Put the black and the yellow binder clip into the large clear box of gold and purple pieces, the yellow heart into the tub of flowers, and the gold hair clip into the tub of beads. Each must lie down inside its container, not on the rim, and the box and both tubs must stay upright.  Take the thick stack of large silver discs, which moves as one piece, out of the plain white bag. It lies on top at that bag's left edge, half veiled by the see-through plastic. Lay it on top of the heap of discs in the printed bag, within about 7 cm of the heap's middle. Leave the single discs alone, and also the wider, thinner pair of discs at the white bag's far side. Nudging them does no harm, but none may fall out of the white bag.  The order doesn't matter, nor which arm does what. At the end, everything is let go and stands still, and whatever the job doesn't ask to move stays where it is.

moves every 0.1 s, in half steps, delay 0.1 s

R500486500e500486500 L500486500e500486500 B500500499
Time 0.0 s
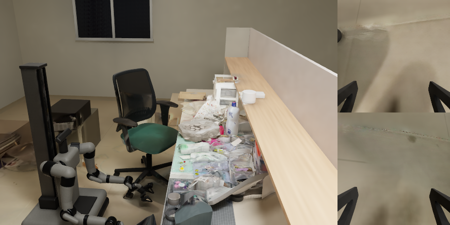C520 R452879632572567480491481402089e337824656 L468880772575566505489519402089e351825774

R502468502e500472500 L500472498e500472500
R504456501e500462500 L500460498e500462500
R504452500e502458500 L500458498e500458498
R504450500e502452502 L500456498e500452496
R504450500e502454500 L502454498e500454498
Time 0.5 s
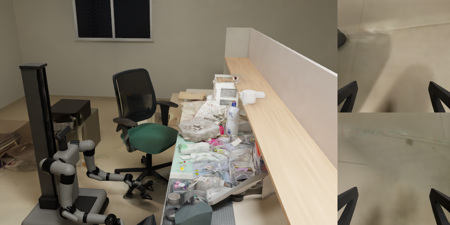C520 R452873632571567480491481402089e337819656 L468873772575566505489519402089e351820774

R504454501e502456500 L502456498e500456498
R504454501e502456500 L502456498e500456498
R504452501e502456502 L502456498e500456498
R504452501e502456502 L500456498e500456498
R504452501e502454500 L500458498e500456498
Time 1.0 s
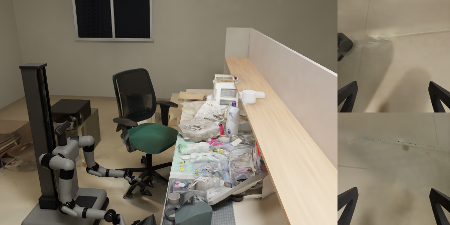C520 R451864632571567480491481402089e337810656 L468864772575566505489519402089e351811774

R504452501e502456500 L501456496e500456498
R504452501e502456502 L502456498e500456498
R504452501e502456502 L500458498e500456498
R504452501e502456500 L500458498e500456498
R504452501e502456500 L500458496e500456498
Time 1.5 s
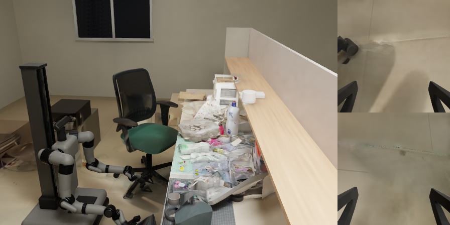C520 R451855632571567480491481402089e337801656 L468855772575566505489519402089e351802774

R504452501e502456500 L500458498e500456498
R504452501e502456502 L500458498e500456498
R504452500e502456502 L500456498e500456498
R504452501e502456500 L500458498e500456498
R504452501e502456500 L502456498e500456498
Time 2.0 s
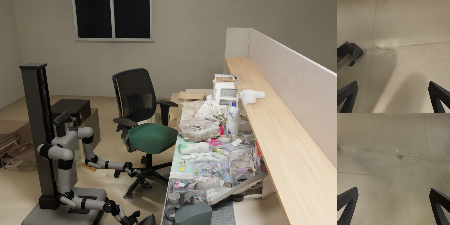C520 R451846632571567480491481402089e337792656 L468846772575566505489519402089e351793774

R504452501e502456500 L502456498e500456498
R504452500e502456502 L500458496e500456498
R504452500e502456502 L500458496e500456498
R504452501e502456500 L502456498e500456498
R504452501e502456500 L502456498e500456498
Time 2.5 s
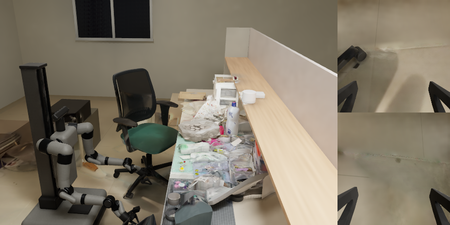C520 R452838632571567480491481402089e337784656 L468838772575566505489519402089e351784774

R504452501e502456500 L500458498e500456498
R502452500e502456500 L500458498e500456498
R502454500e500456500 L500458498e500456498
R504452501e502456500 L500458498e500456498
R504452501e502456500 L500458498e500456498
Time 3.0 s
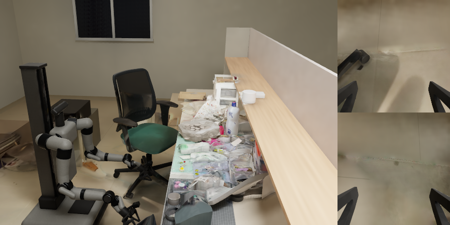C520 R452829632571567480491481402089e337775656 L468829772575566505489519402089e351776774

R504452500e502456500 L500456496e500456498
R502452500e502456500 L500456498e500456498
R502454500e500456500 L502456498e502456498
R504452500e502456500 L502456498e502456498
R504452500e502456500 L502456498e500456498
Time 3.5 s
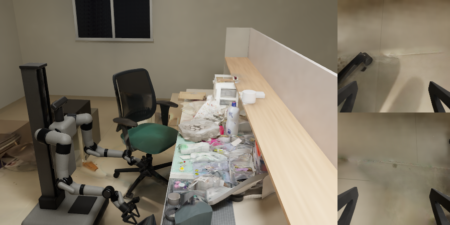C520 R452820632571567480491481402089e337766656 L468820772575566505489519402089e351767774

R504452500e502456500 L500456498e500456498
R504452500e502454500 L500456498e500456498
R502454502e500456500 L500456498e500456500
R502454502e500456500 L502456498e500456500
R504452500e502456500 L500456500e500456500
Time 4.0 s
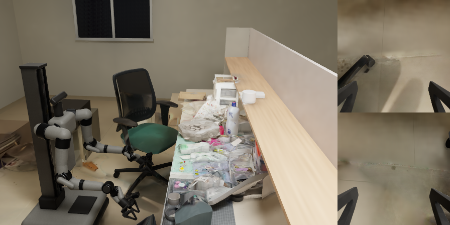C520 R451812632571567480491481402089e337757656 L468811772575566505489519402089e351758774

R504450500e502454500 L500458500e500456500
R502452500e500454502 L500456498e500456500
R504452500e502456502 L500456498e500456500
R504452501e502456500 L500456500e500456500
R504452501e502456500 L500456500e500456500
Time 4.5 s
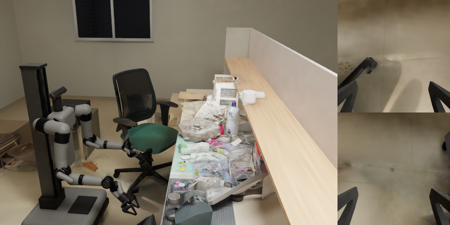C520 R451803632571567480491481402089e337749656 L468803772575566505489519402089e351749774

R504452501e502454500 L500456498e500456500
R504452500e502454500 L500456498e500456500
R502452500e500456500 L500456500e500456500
R504452500e500456500 L500456500e500456500
R504452500e502456500 L500456498e500456500
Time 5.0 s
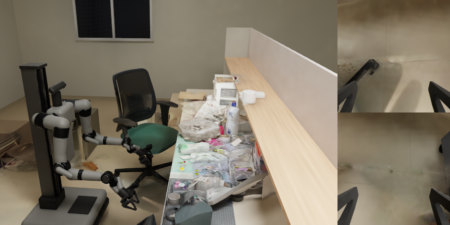C520 R451794632571567480491481402089e337740656 L468794772575566505489519402089e351741774

R504452500e502456500 L500456498e500456500
R502454502e500456500 L500456500e500456500
R502452502e500454500 L500456500e500456500
R502452500e500454500 L500456498e500456500
R504452500e502456502 L500456498e500456500
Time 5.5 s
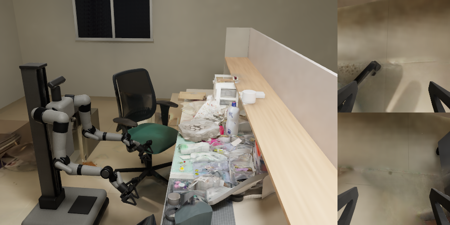C520 R452785632571567480491481402089e337732656 L468785772575566505489519402089e351732774

R504452500e502456502 L500456500e500456500
R502466502e500468500 L500468500e500468500
R502480502e500482500 L500484498e500482500
R502490500e500492500 L500494498e500492500
R502494500e502494502 Le500496498
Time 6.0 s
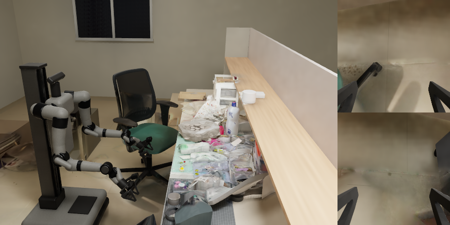C520 R452780632571567480491481402089e337725656 L468780772575566505489519402089e351726774

R502494502e502496502 Le500496498
R502496500e500496500 Le500496500
hold
R502496500
R502494502
R502494500
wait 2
R500484500e500484500 L500484500e500484500
R500470500e500470500 L500470500e500470500
R500460500e500460500 L500460500e500460500
R500458500e500456500 L500456500e500456500
R500456500e500456500 L500456500e500456500
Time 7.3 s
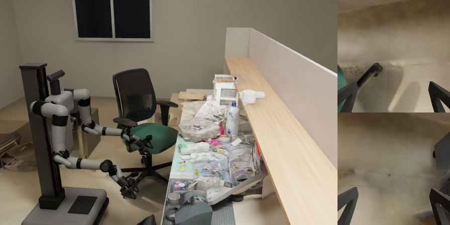C520 R452774632572567480491481402089e337721656 L468775772575566505489519402089e351722774

R500454500e500456500 L500456500e500456500
R500456502e500456500 L500456500e500456500
R498458502e500456500 L500456500e500456500
R498456500e500456500 L500456500e500456500
R498456498e500456500 L500456500e500456500
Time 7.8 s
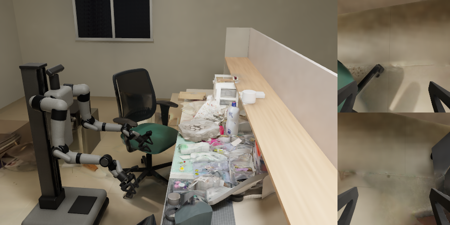C520 R452766632572567480491481402089e337712656 L468766772575566505489519402089e351713774

R500458500e500456500 L500456500e500456500
R500458500e500456500 L500456500e500456500
R500456500e500456500 L500456500e500456500
R500454500e500456500 L500456500e500456500
R500456500e500456500 L500456500e500456500
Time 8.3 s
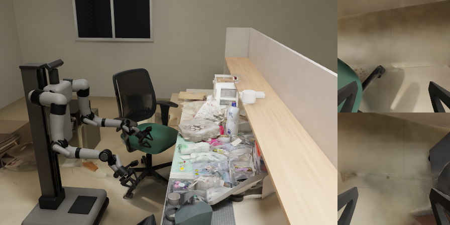C520 R452757632572567480491481402089e337703656 L468757772575566505489519402089e351704774

R498458500e500456500 L500456500e500456500
R498456500e500456500 L500454500e500456500
R498456500e500456500 L500456500e500456500
R500458500e500456500 L500456500e500456500
R500456500e500456500 L500456500e500456500
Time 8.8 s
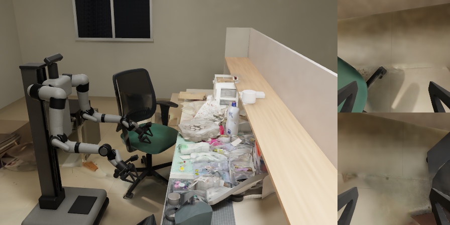C520 R452748632572567480491481402089e337694656 L468749772575566505489519402089e351695774

R498456500e500456500 L500456500e500456500
R498456500e500456500 L500456500e500456500
R498458502e500456500 L500456500e500456500
R500456502e500456500 L500456500e500456500
R498458500e500456500 L500456500e500456500
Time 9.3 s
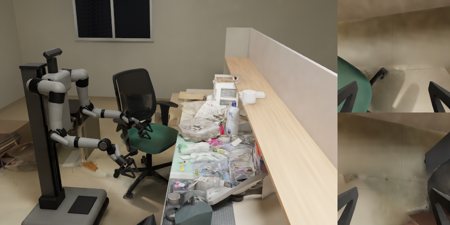C520 R452739632572567481491481402089e337686656 L468740772575566505489519402089e351687774

R498458498e500456500 L500456500e500456500
R498458500e500456500 L500456500e500456500
R498458500e500456500 L500454500e500456500
R498458500e500456500 L500454500e500456500
R498456500e500456500 L500456502e500456500
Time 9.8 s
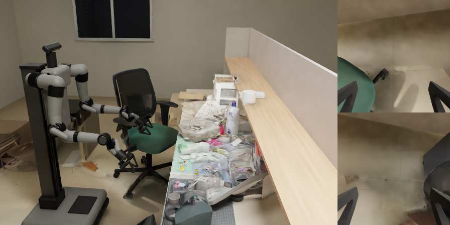C520 R452731632572567481491481402089e337677656 L468731772575566505489519402089e351678774

R498458498e500456500 L498458500e500456500
R498458498e500456500 L500456500e500456500
R498458500e500456500 L500456500e500456500
R500456500e500456500 L500454500e500456500
R498458500e500456500 L500456502e500456502
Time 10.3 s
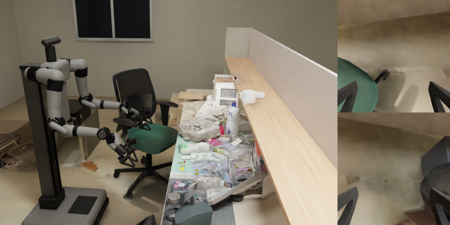C520 R452723632572567481491481402089e337669656 L468723772575566505489519402089e351670774

R498458500e500456500 L500456502e500456500
R498458500e500456500 L500456500e500456500
R498458500e500456500 L500456500e500456500
R498458500e500456500 L500456500e500456500
R498456500e500456500 L500456500e500456500
